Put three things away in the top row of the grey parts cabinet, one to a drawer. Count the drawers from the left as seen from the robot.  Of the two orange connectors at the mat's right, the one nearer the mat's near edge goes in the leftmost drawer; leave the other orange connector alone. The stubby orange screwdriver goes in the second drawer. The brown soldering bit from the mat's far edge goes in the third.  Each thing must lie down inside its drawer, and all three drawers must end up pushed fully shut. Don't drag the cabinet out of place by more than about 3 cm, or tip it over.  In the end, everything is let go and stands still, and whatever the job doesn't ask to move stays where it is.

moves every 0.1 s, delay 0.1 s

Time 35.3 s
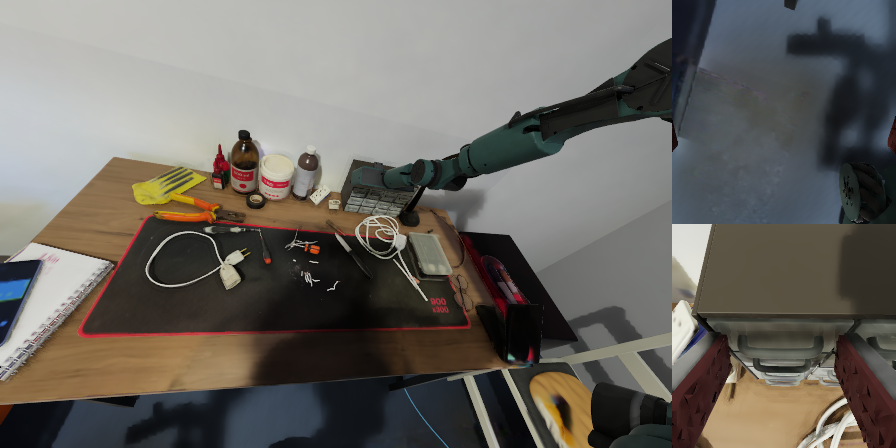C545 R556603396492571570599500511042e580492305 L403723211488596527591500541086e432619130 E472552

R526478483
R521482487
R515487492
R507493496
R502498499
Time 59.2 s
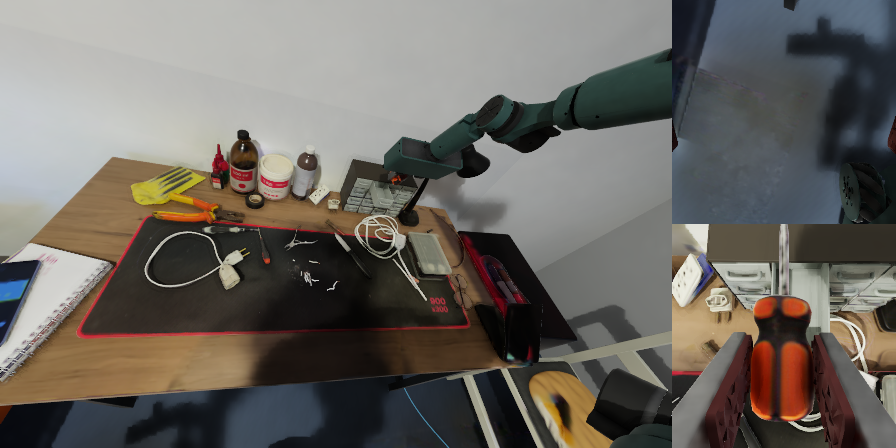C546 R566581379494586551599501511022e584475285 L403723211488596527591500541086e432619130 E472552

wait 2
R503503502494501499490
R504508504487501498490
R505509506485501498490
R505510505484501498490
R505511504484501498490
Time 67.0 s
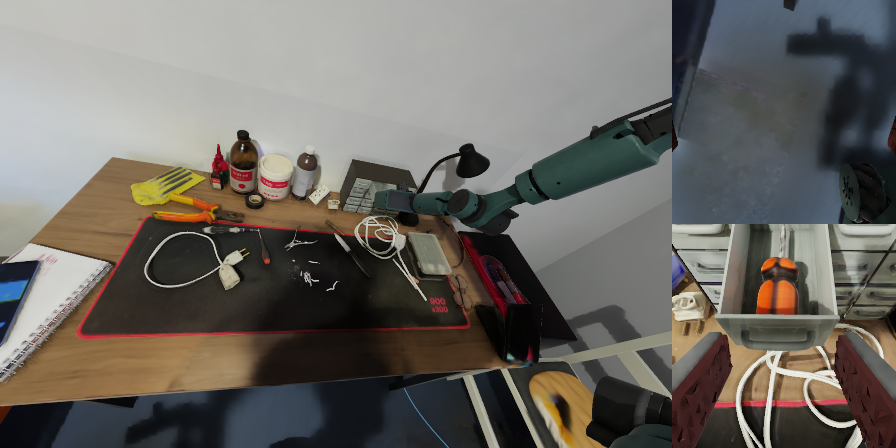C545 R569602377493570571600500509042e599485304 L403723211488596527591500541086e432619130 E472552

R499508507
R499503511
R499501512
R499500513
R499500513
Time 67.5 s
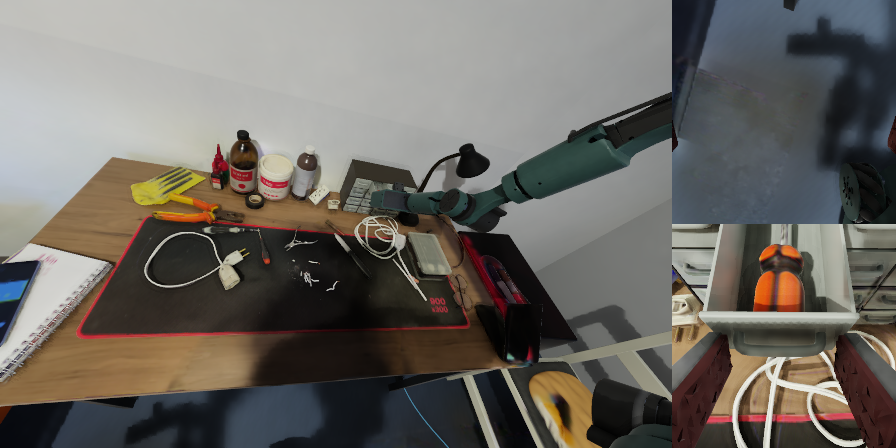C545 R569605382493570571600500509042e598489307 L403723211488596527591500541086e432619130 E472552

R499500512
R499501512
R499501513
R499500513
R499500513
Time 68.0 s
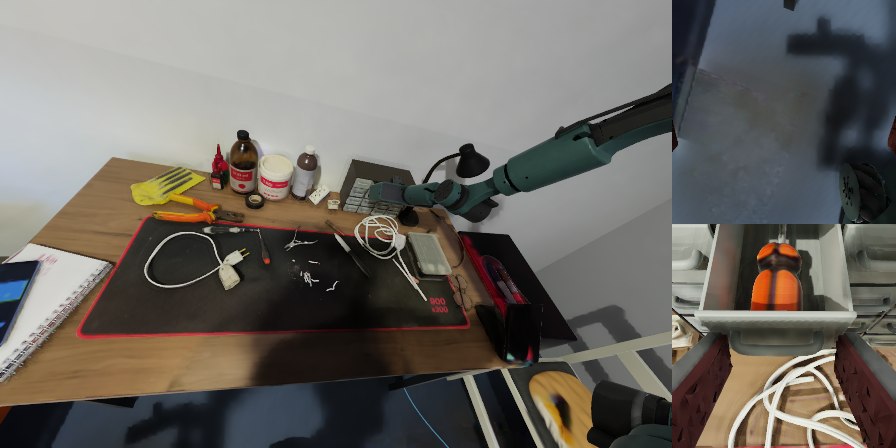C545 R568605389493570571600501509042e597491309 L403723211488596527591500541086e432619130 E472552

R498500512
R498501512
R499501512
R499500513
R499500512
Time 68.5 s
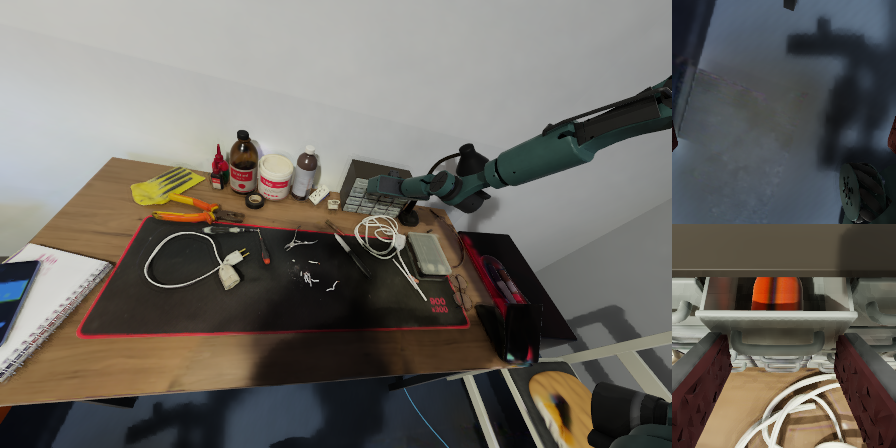C545 R567605396493570571600501509042e596493311 L403723211488596527591500541086e432619130 E472552

R499500512
R506495502
R512490492
R520483486
R526479482
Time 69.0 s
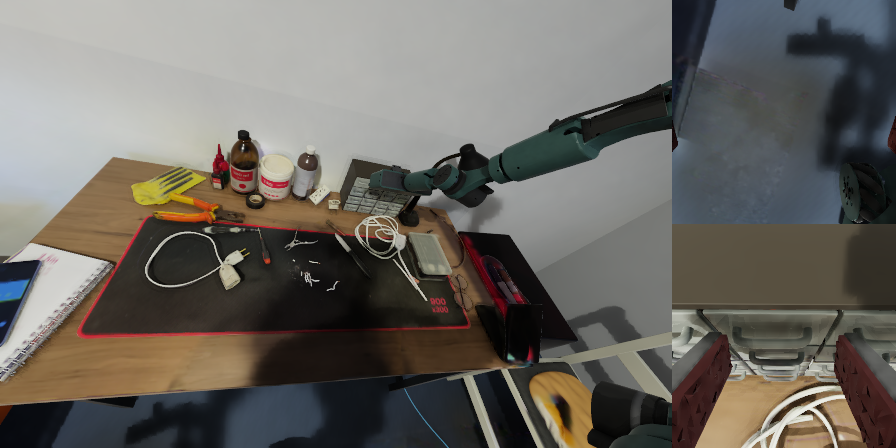C545 R569602397492570571600501509042e598491310 L403723211488596527591500541086e432619130 E472552

R521482486
R514487491
R507494496
R501499499
hold
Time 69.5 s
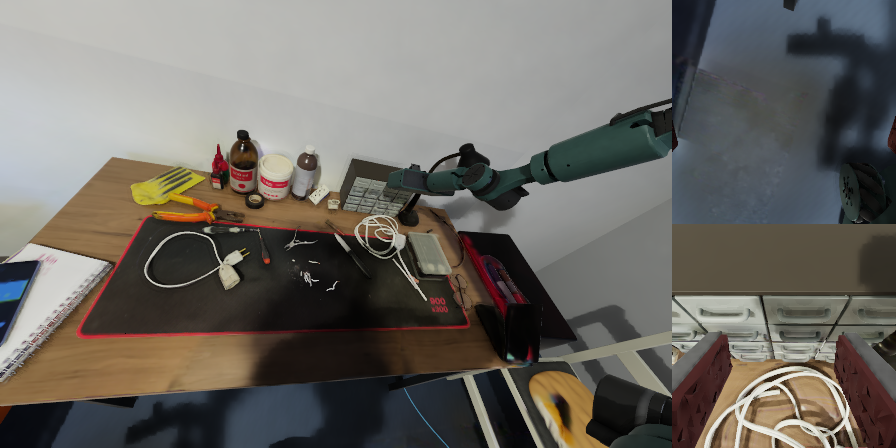C546 R578595392493570571600501509042e607485304 L403723211488596527591500541086e432619130 E472552

hold
R501504503
R502508506
R502509506500501499500
R503508506
R502505503
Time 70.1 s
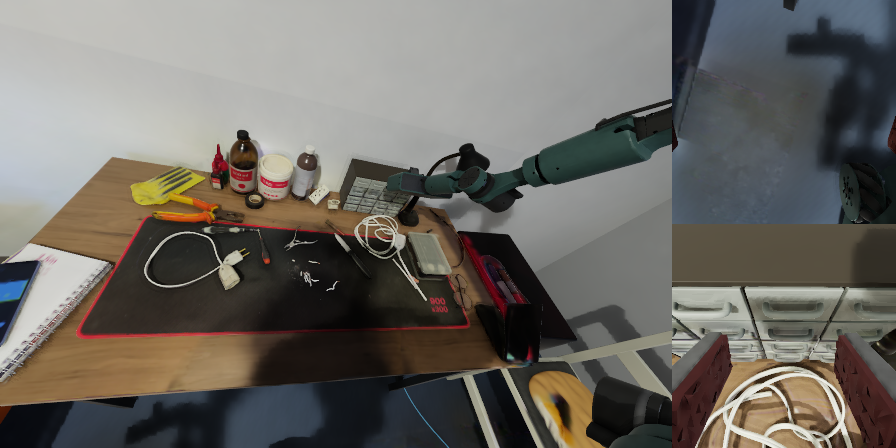C545 R579599393494571571600500509042e607487306 L403723211488596527591500541086e432619130 E472552

R501505503
R501506504
R502506504
R501505504
R501505504
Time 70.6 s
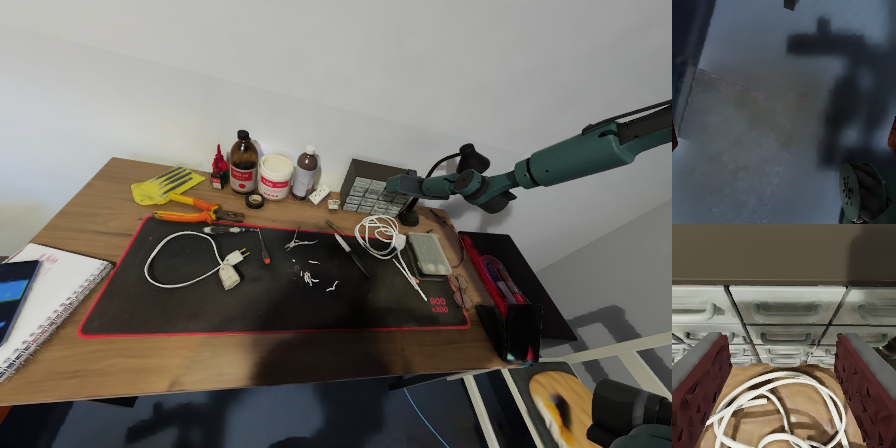C545 R580601395495571571600499508042e607490308 L403723211488596527591500541086e432619130 E472552

R501505503
R501504503
R501502501
R500502501
R500502503
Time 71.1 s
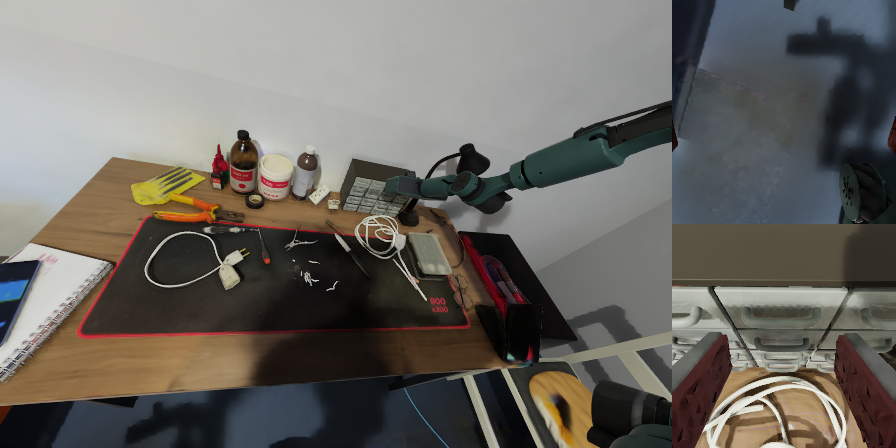C545 R581603397495571571600499508042e608492310 L403723211488596527591500541086e432619130 E472552

R500502503
R500502502
R500502502
R500502502
R500502502
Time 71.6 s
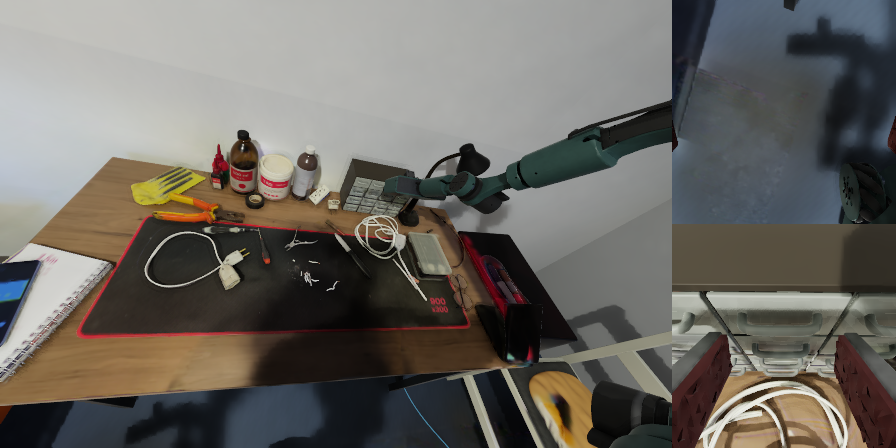C545 R581604398495570571600499508042e608493311 L403723211488596527591500541086e432619130 E472552

R500502502
R500501502
R500501502
R500501502
R500501502
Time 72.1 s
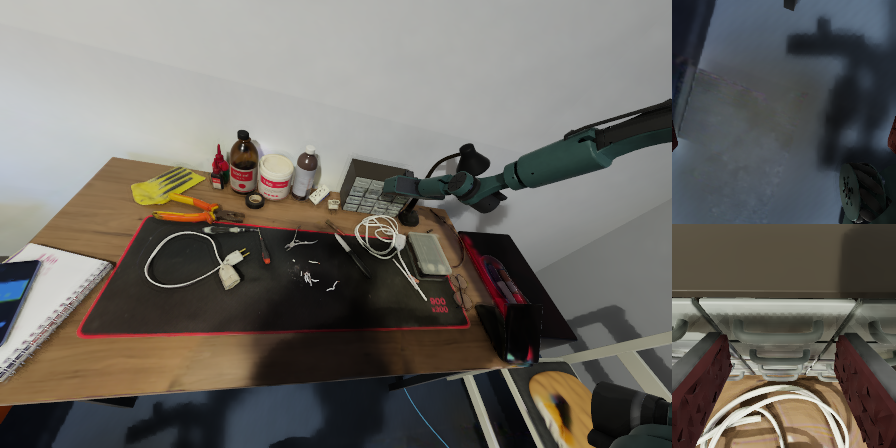C545 R581605399495570571600499508042e608494312 L403723211488596527591500541086e432619130 E472552

R500501502
R500501502
R499501502
hold
hold
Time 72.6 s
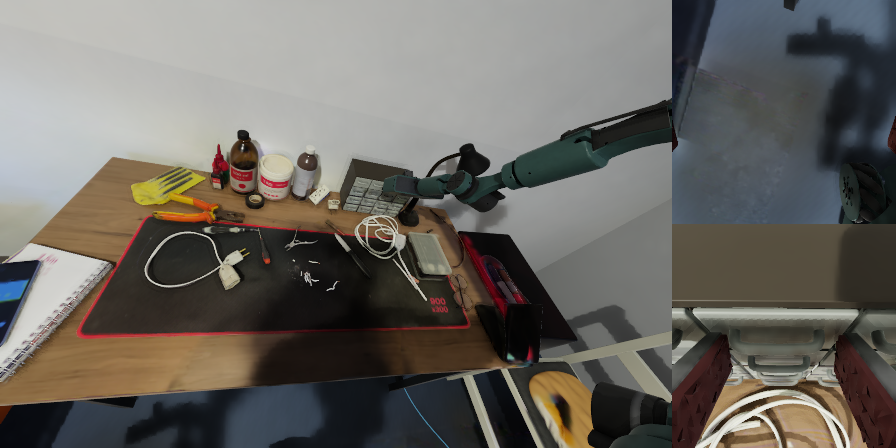C545 R581605400495570571600499508042e607494312 L403723211488596527591500541086e432619130 E472552

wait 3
R500500500499499500500
R499500501
R499500501500500501478
R500500500500500501478
R500500500500499500485
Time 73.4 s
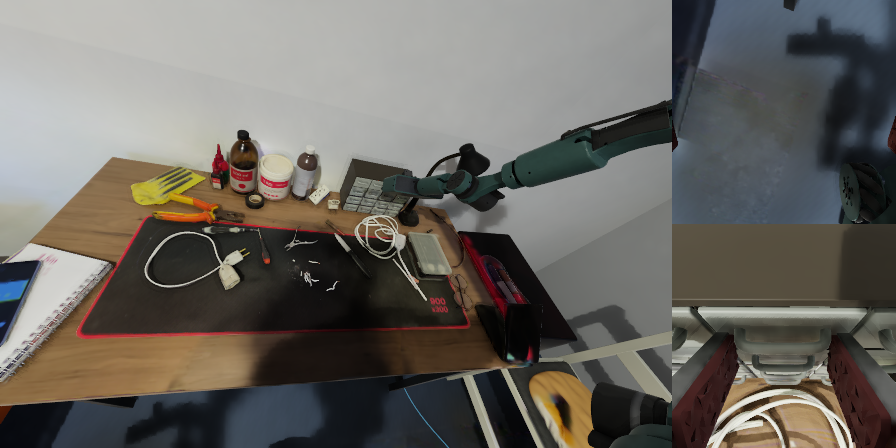C545 R580606400494571570600500509036e608495313 L403723211488596527591500541086e432619130 E472552

R500500500500499500485
R500500500500500500485
R500500495
R501500490
R501499488
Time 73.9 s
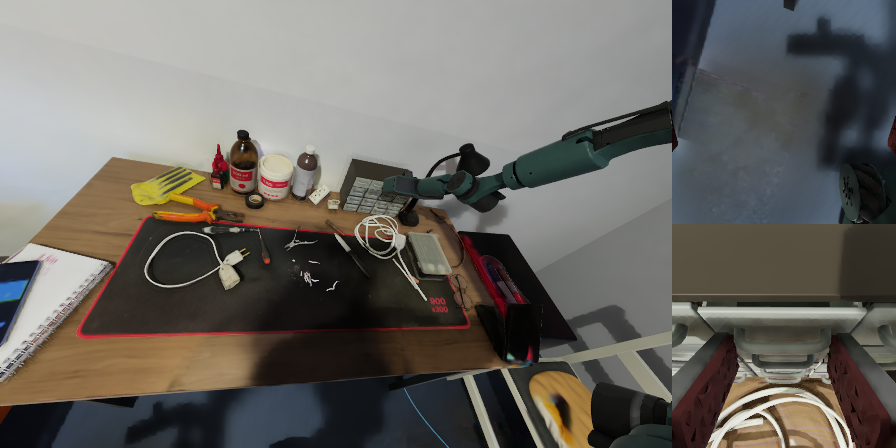C545 R580606399494571570600500509036e609494312 L403723211488596527591500541086e432619130 E472552

R501499488
R502500488
R501500488
R501499488
R501499488
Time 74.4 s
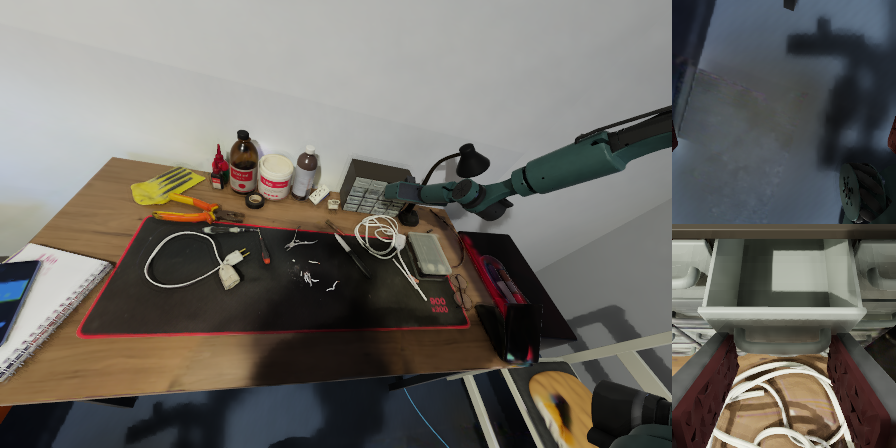C545 R581606393493571570600500509036e610492310 L403723211488596527591500541086e432619130 E472552

R501500488
R501500488
R501500488
R502499488
R501499488
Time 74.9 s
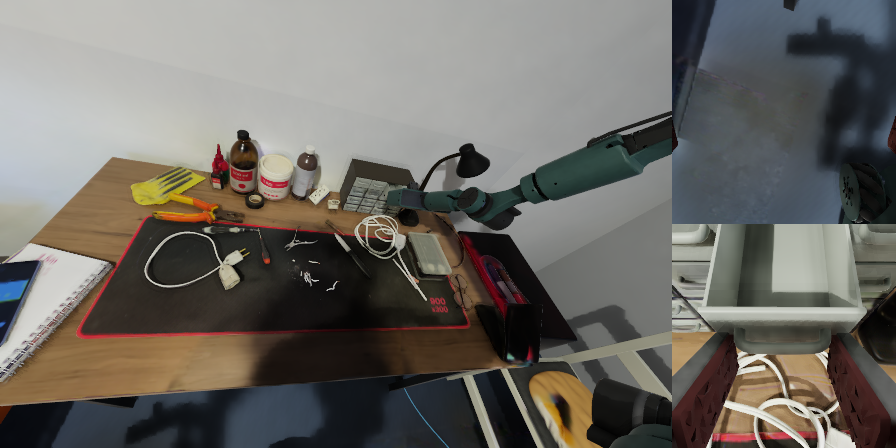C545 R582606386493571570600500509036e612490309 L403723211488596527591500541086e432619130 E472552

R501500488
R501500488
R501499489
R500499494500500500514
R500500498500500500509
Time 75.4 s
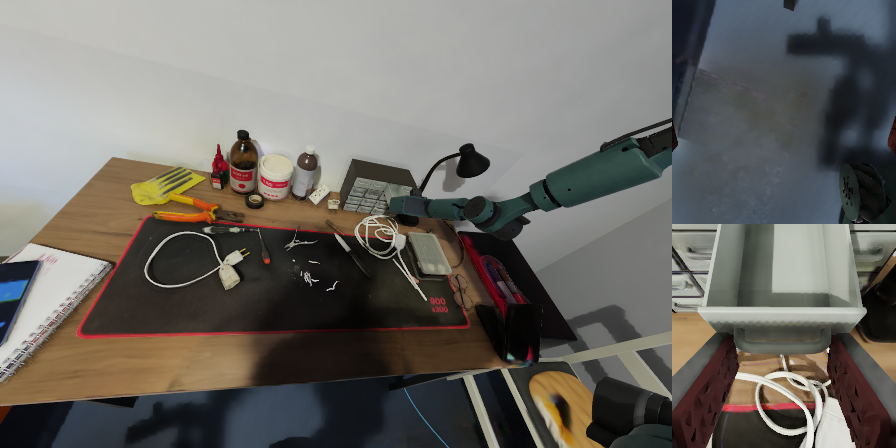C545 R582606380493571570600500509039e613489307 L403723211488596527591500541086e432619130 E472552

hold
hold
hold
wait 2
R499494494
R499488488
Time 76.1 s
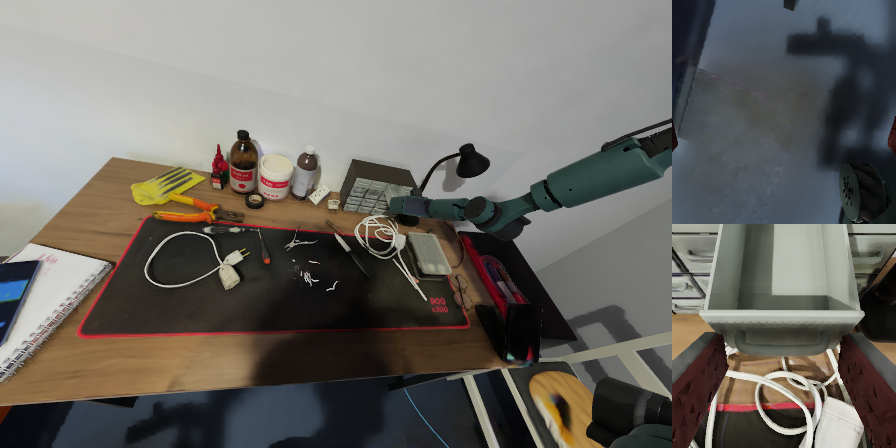C545 R582605380493571570600500509045e612488306 L403723211488596527591500541086e432619130 E472552

R485481488
R471477490
R466477491
R466478492
R474483494
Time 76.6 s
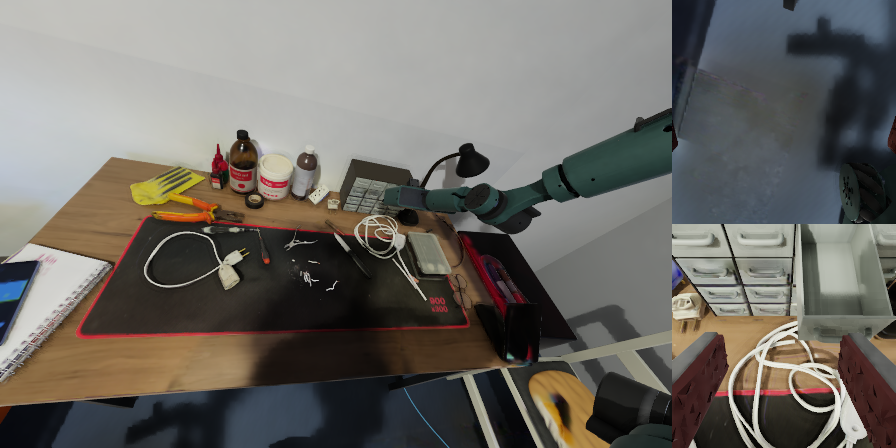C546 R571595374494571570600500509045e602480297 L403723211488596527591500541086e432619130 E472552

R483489496
R492495498
R498498500
hold
hold
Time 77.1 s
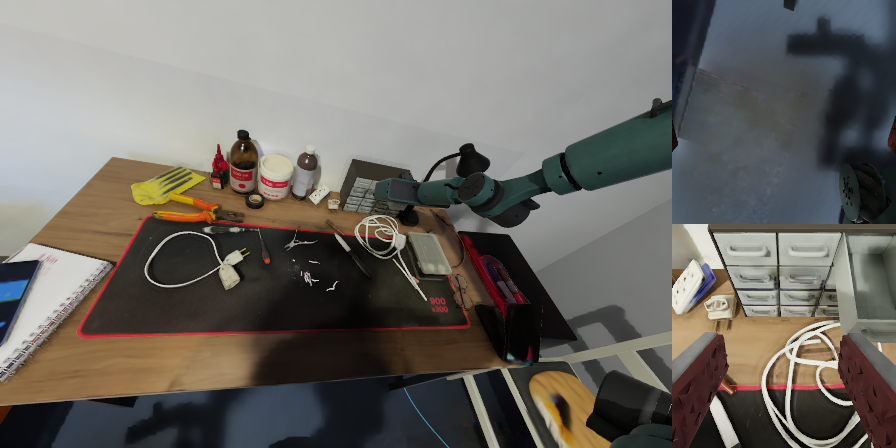C546 R564591372493571570600500510045e595477293 L403723211488596527591500541086e432619130 E472552

hold
R493507499498496500500e504504507
R474522495494487499500e510513522
R454538489491477499500e516526538
R444546487491471501500e522539548
R448549489492469501500e528550551
R462546497495471501500e534557547
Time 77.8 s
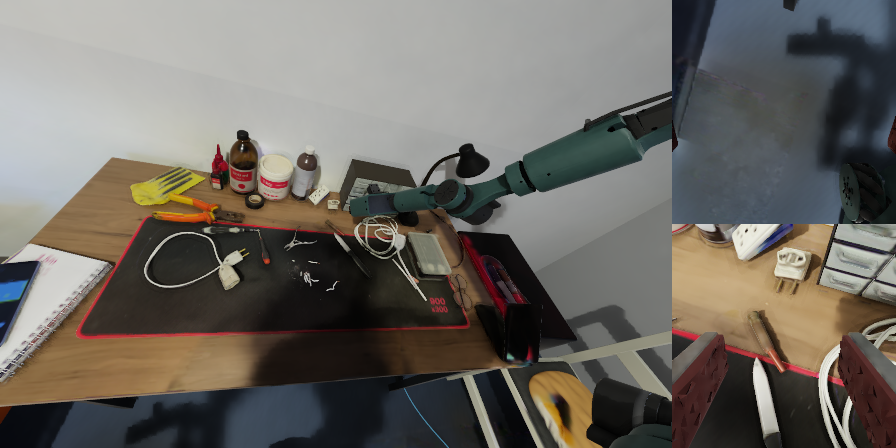C545 R545607368470579554589502545045e602489308 L403723211488596527591500541086e432619130 E472552

R481540506499476500500e535556537
R497537510502480499500e533551527
R507530512503487499500e527540516
R508517509503492499500e517523508
R505507503e506508502
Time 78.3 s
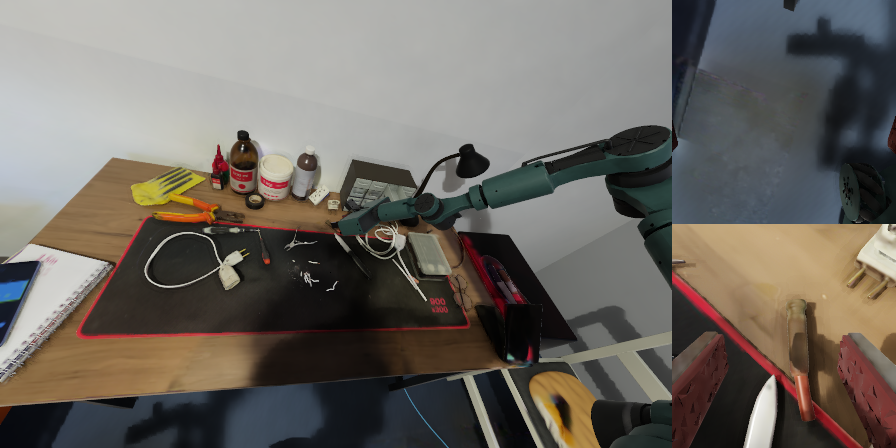C545 R539626372454579540566500575045e618514324 L403723211488596527591500541086e432619130 E472552

R501502500
hold
hold
hold
R498504503499500500492
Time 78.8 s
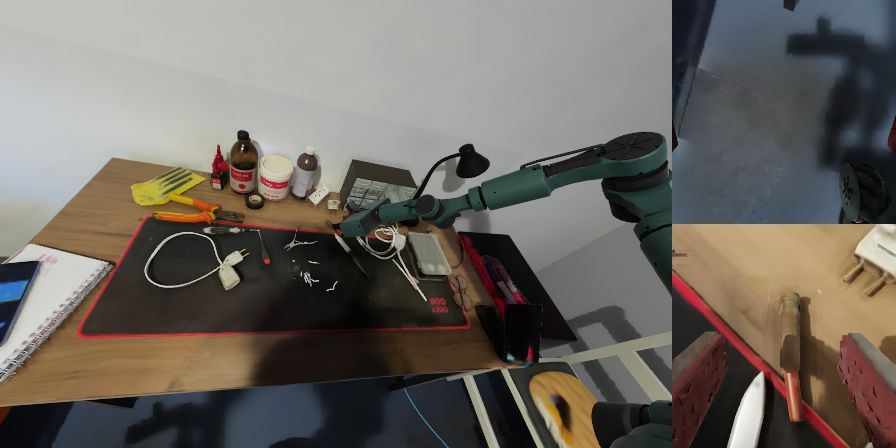C545 R540627373453579540564500576045e620516324 L403723211488596527591500541086e432619130 E472552

R495508505499500500492
R495510505500499500490
R496510505500499499492
R498512504
R499512502
